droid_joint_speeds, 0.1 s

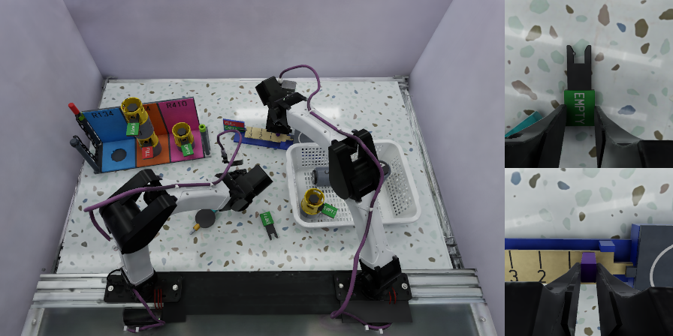R joints 30 133 113 -42 23 34, 486 -74 60, 55 -11 -83, -19 -98 0, 14. L joints -53 103 56 -23 -36 -58, 271 66 20, 63 12 -77, 20 -98 1, 31. Camera -165 19 967, 49 -1 -87, -1 -100 0

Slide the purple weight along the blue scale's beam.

[0.03, 0.09, 0.16, -0.08, 0.01, 0.02, 0.91, 0.09, -0.38, -0.09, 0.03, 0.16, 0.52, 0.82]
